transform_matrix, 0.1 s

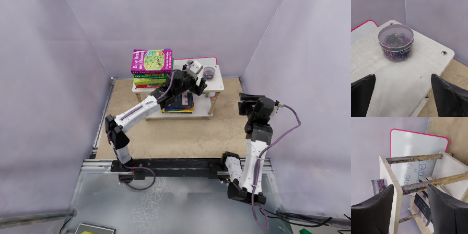R 263 -338 356, 90 -24 -37, -41 -16 -90, 48. L 359 -127 392, 65 -75 -10, -75 -66 0, 82. Camera -176 -3 952, 49 1 -87, 0 -100 -1
right matrix: -0.158 -0.415 0.896 0.263 -0.957 -0.160 -0.243 -0.338 0.244 -0.896 -0.371 0.356; gripper: 0.048
left matrix: 0.068 -0.754 0.653 0.359 -0.079 -0.657 -0.750 -0.127 0.995 -0.001 -0.105 0.392; gripper: 0.082

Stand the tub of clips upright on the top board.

right matrix: -0.159 -0.415 0.896 0.263 -0.956 -0.161 -0.244 -0.339 0.246 -0.896 -0.371 0.356
left matrix: 0.073 -0.757 0.649 0.337 -0.083 -0.653 -0.753 -0.124 0.994 0.001 -0.111 0.390; gripper: 0.083
